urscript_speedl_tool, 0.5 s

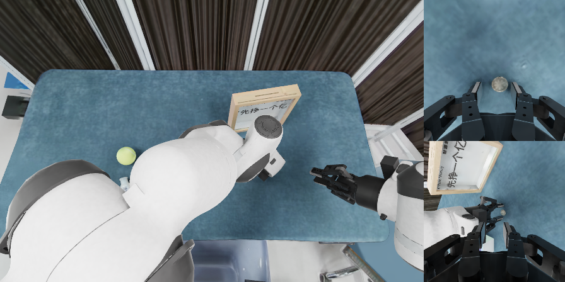R 299 610 154, -53 71 47, 53 71 -46, 28. L 140 814 241, 0 100 -1, -70 0 -71, 42. Camera 835, 1 92 39, 100 -1 0

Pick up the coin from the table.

speedl(in_tool([0.000, 0.000, 0.000, 0.00, 0.00, 0.00]), a=5) # right
rq_move(170) # right
speedl(in_tool([0.000, 0.001, 0.000, 0.00, 0.00, 0.00]), a=5) # left
rq_move(129) # left
